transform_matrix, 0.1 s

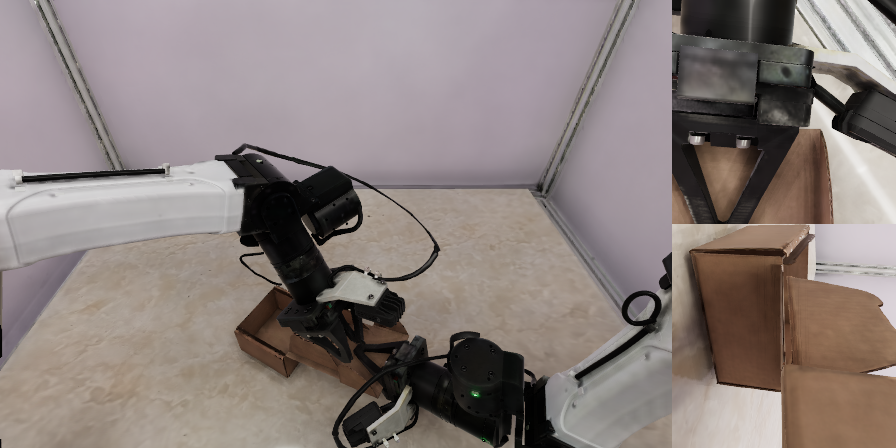R 195 -35 94, 59 77 -25, 12 22 97, 1. L 172 -12 154, -37 -47 -80, -85 52 8, 25. Camera -86 4 580, 76 0 -65, 0 -100 0
right matrix: -0.800 0.123 0.587 0.195 0.599 0.225 0.769 -0.035 -0.038 0.967 -0.254 0.094; gripper: 0.001
left matrix: -0.377 -0.851 -0.365 0.172 -0.711 0.519 -0.474 -0.012 0.593 0.081 -0.801 0.154; gripper: 0.025

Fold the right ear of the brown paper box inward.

right gripper: 0.000
left matrix: -0.388 -0.857 -0.339 0.147 -0.692 0.514 -0.507 -0.009 0.609 0.038 -0.793 0.146; gripper: 0.026
